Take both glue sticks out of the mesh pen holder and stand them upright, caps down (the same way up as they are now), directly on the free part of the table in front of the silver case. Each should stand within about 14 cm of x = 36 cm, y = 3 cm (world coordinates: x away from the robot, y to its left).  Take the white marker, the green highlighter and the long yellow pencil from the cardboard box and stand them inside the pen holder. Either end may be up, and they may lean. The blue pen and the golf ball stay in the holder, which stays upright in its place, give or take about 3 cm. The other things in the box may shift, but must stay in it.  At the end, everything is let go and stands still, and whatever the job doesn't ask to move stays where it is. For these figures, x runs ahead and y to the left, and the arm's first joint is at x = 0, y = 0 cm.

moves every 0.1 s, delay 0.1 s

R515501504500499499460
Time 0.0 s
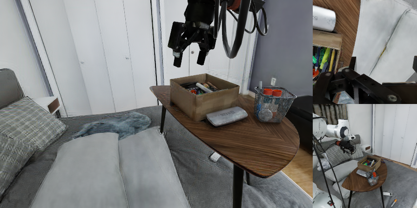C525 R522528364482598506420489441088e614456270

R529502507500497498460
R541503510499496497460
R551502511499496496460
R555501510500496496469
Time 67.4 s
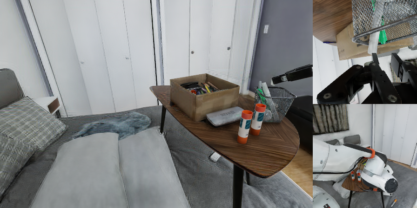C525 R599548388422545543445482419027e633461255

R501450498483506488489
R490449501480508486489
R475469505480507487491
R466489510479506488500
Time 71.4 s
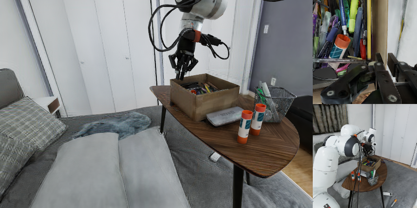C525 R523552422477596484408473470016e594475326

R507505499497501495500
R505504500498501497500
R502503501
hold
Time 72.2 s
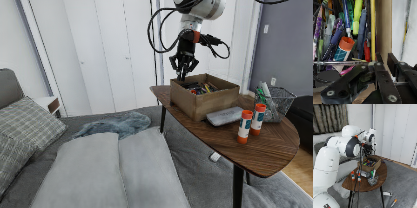C525 R524554422480596482407476472016e593476328

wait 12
R501503499
R501506499
R501509499
R501511500
R500511501
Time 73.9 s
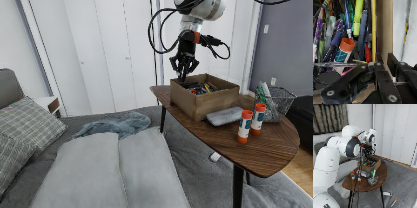C525 R525555421481596481407476472016e594476328

R499512502
R498512504
R498513505
R498512505
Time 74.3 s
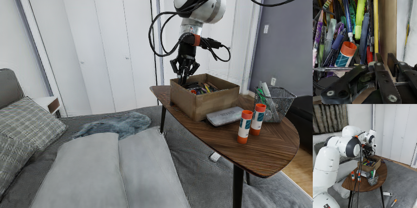C525 R525557420481596480407476472016e594476328

R498512506
R498512506
R497513506
R497514506
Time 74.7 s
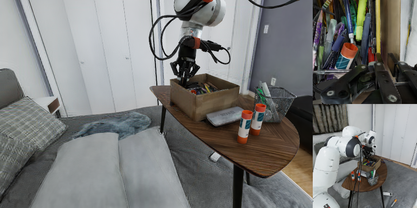C525 R525560420481596481407476473016e594476328

R497515506
R497515507
R497515507
R497515507
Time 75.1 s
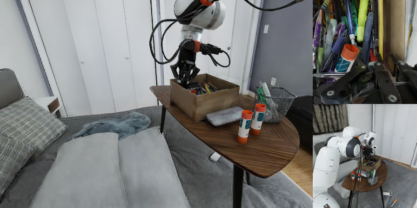C525 R525563420481596481407476473016e594477328

R497513507
R497510507
R497507507
R497505507
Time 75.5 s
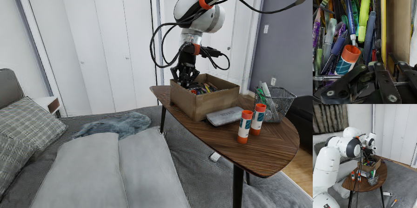C525 R525565420481596480407476473016e593477329

R497505507
R498505505
R498504503
R499502502
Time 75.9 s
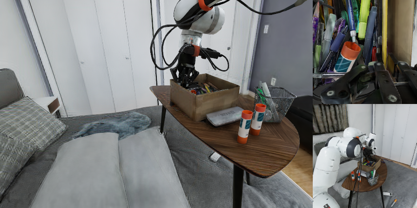C525 R525566421481596482407476472016e593477329

hold
hold
hold
hold
R500499500500501500484
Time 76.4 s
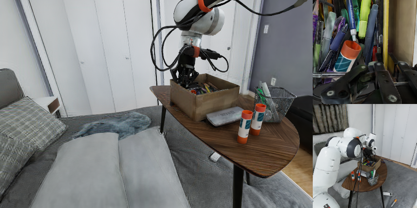C525 R525567422480596482407476471016e593478329

R500499500500501500484
R500499500500501500486
R500499499500501500491
R500499499500501500491
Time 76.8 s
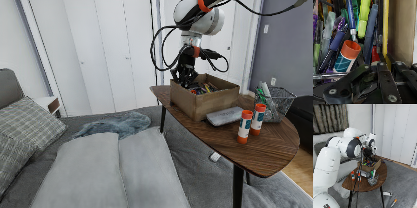C525 R525567422480596483407476471009e593478329

R500499499500501500491
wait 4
R501485499
R502470500
R504458499503500501491
R506450497504499502491
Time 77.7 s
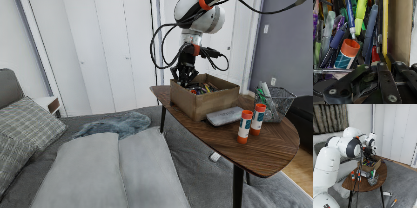C525 R525563423479597484407476472009e594476328

R509449492509497506491
R512451489513495509491
R516455487518493511491
R519458484520492512491
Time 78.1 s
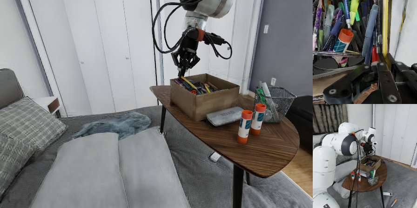C525 R525548424472596495409472468009e597470321

R517473483515494508491
R513487483508495504491
R507498487504496501491
R502504492502496500491
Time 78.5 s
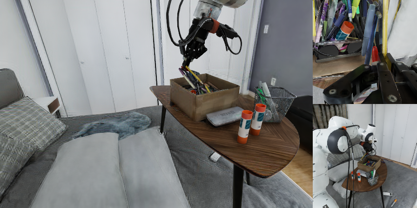C525 R529538422464593507413469462009e602463308

R500505496501497500491
R499504497501497500491
R499501498
R499499499
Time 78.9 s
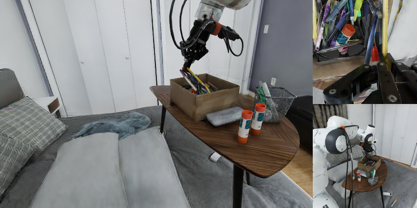C525 R530540421464593507414470460009e602462307

R499498499
R499498499
R500498500
hold
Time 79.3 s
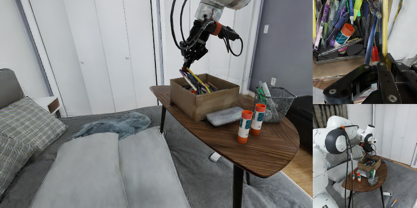C525 R529539420464593508414470458009e602462307

hold
hold
hold
hold
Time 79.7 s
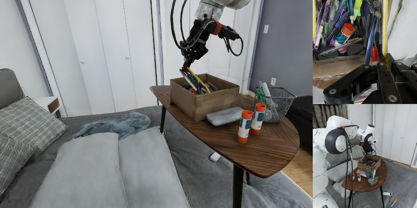C525 R529539421464593508414470459008e602462307

hold
R499504500498500499491
R498506500496501498491
R497509500495501497491
R497512501494501496491
R496513503493502496491
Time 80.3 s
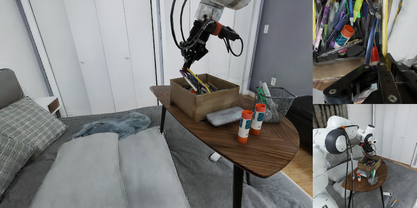C525 R529540420464593506414470459007e602462307

R496512506493502495493
R496512507493502494493
R496512508493502494493
R500500500500500500493
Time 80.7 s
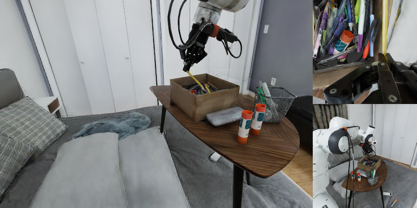C525 R529543419466594502413469461006e602463309

R500500500500500500493
hold
hold
hold
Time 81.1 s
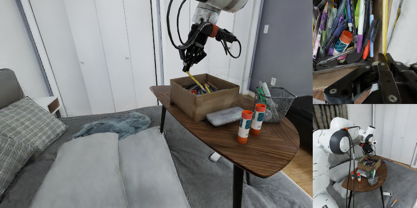C525 R528543419466594501413469462006e601463310

hold
R516488494507498504493
R530475488514497508493
R545463482520496511493
R555457475522495512493
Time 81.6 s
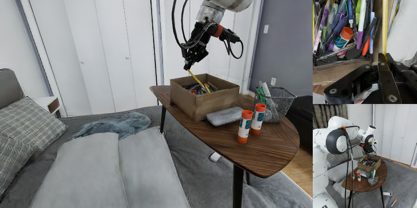C525 R531540419460591507416467457006e603461305

R558455470524495512493
R558457468524495512493
R556460468524495512493
R554463469524495512493
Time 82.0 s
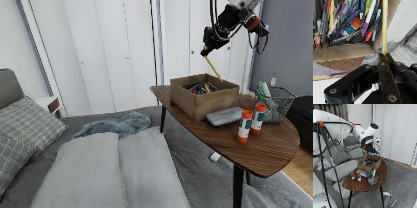C525 R547526414447581524424466445006e610456283

R550469472522495511493
R544475474521495510493
R536480477518495509493
R534484479517495508493
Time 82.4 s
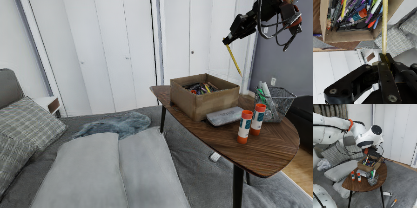C525 R564516407436567538430471435006e617456265

R534486480516495508493
R536486480516496509493
R524490485512497507493
R524490483512496507493
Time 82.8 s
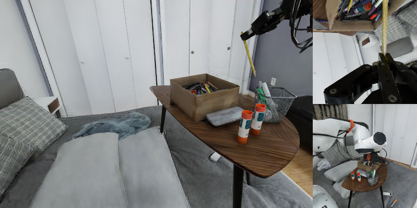C525 R576512402430555546434476429006e623459254

R526490482513495507493
R532489480514494509493
R524490484511494508493
R525489482512494508493
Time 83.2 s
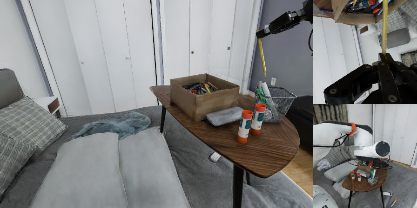C525 R586511397426544551437481425006e628462247

R526488482513493508493
R532487480515493509493
R524489485511494508493
R521502488510495507493
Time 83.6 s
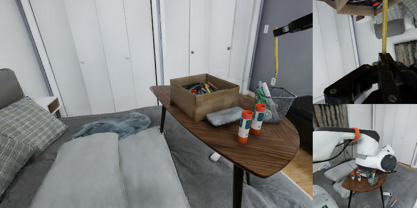C525 R596510392422533553441486421006e632466242

R518515491509495506493
R513517494507495505493
R509525498505496503493
R504532503503497502493
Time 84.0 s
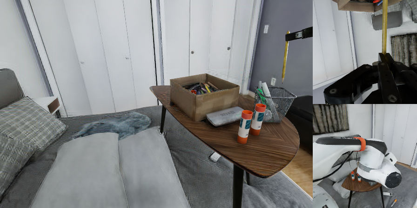C525 R603514389419524553443489418006e636468240

R502534506501497501493
R501540508
R502541509
R503540509
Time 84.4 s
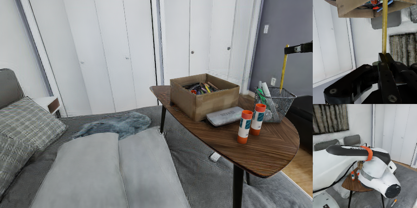C525 R603525388418522553444490418006e638467243

R503529509
R503524509
R503520509
R503518508
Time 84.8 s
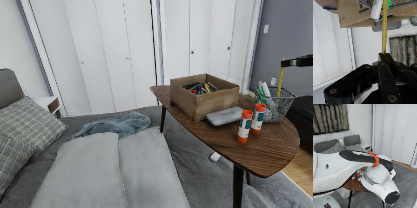C525 R603534388418522553444489418006e640465249

R503517507
R503514507
R502512507
R502511507
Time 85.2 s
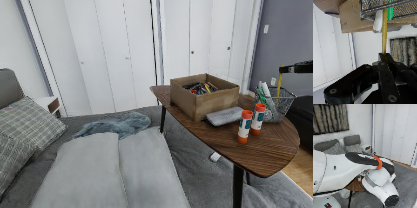C525 R604539389418523553444489418006e640464253

R502510506
R502510506
R502508506
R502505506
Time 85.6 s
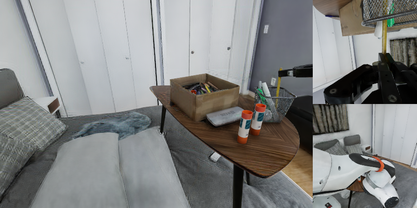C525 R604542389418523553444489418006e640463255

R502502506
R502500506
R502499506
R503499507
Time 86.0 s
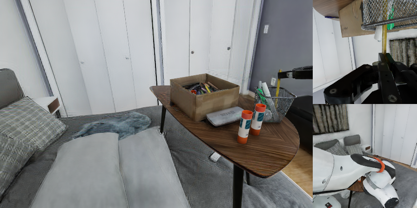C525 R604543389418522552445489417006e640462257

R503500507
R502500505
R501501503
hold
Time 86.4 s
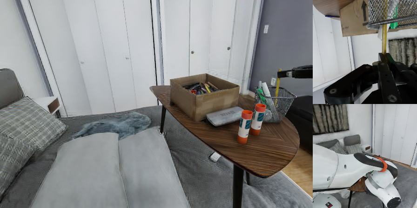C525 R604543391417522552445490417006e640462259

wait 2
R500498498
R500498498
R500498498
R500498498
R500498498
R500498498
R500498498
R500499498
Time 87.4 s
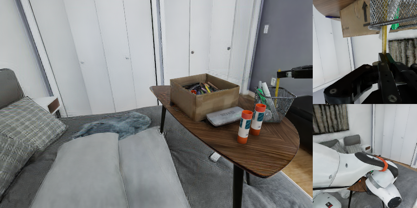C525 R604544391417523551446490417006e640462260

hold
hold
R500501498
hold
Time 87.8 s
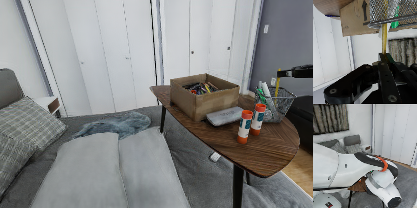C525 R604543391417522551446490417006e640462260

hold
hold
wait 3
R500501500500500499523
R500501500500500499523
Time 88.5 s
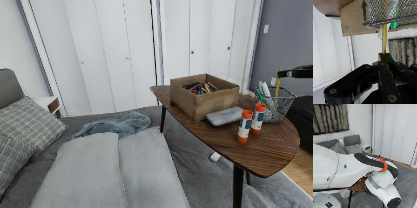C525 R604543390417522552445490417006e640462259

R500501500500500499523
R500501500500500499514
R500501500500500499506
hold
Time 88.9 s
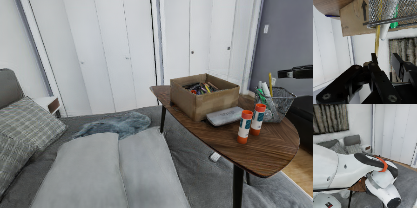C525 R604543390417522552445490417030e640462259

hold
hold
hold
hold
hold
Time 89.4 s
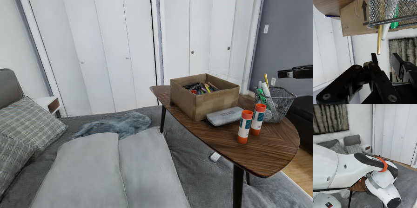C525 R605543390417522552445490417030e640462259

hold
R510493493
R521486487
R530473481500500501540
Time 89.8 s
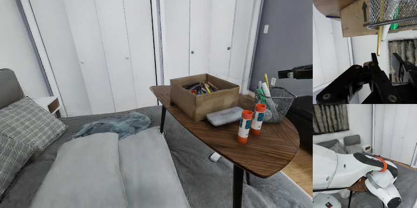C525 R606544390418524551445491417030e640462258

R533460478500500503540
R532448477500500504538
R531441477500499504529
R519455484499499503521
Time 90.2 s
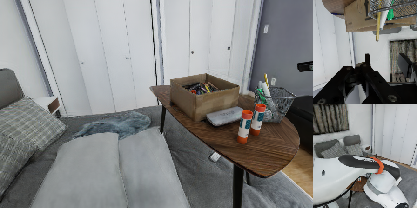C525 R616535384419524553444492417053e638465247

R509472490499498503512
R499488495498498503500
R495496498497497503500
R495499499497497502500
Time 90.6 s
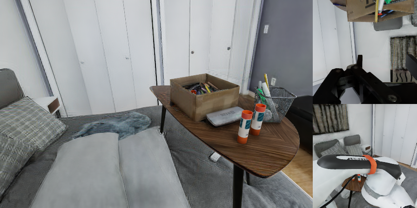C525 R621526381419523554443493418070e637468239

R495499499497497502500
R497500500498498502500
hold
R501500502
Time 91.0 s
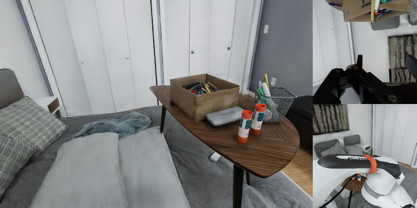C525 R619525380418522552445491417070e636468240

R502499503
R502499503
R502499502
hold
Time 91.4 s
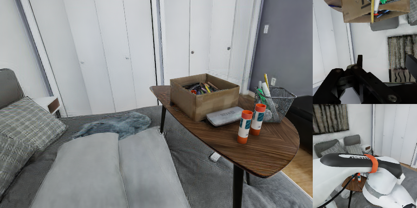C525 R620526381418523552445490417070e636467241

hold
hold
hold
hold
hold
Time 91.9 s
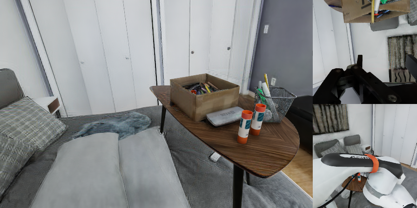C525 R620526381417523552445490417070e637467241

hold
hold
R499498500
R499498500
R499498500
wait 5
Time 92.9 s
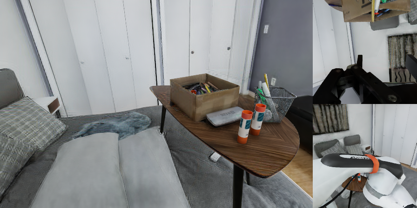C525 R620525381417522552445490417070e637467241

hold
hold
hold
hold
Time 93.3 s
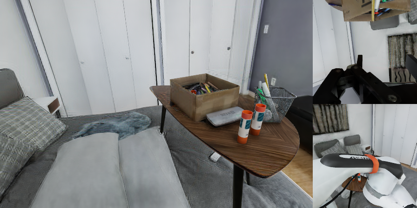C525 R620525381417522552445490417070e637467241

done
